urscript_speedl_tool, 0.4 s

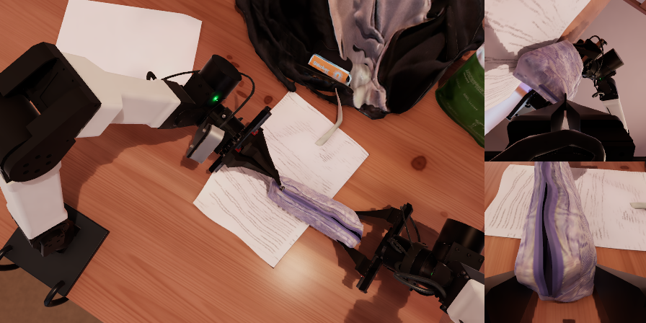R 200 722 43, -68 56 47, 57 1 82, 54. L 56 667 137, 74 19 -65, 55 -73 40, 2. Camera 752, 1 97 23, 100 -1 0

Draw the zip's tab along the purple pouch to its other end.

speedl(in_tool([0.001, 0.000, 0.000, 0.00, 0.01, 0.00]), a=5) # right
rq_move(216) # right
speedl(in_tool([-0.015, 0.020, 0.013, 0.23, 0.09, 0.24]), a=5) # left
rq_move(255) # left
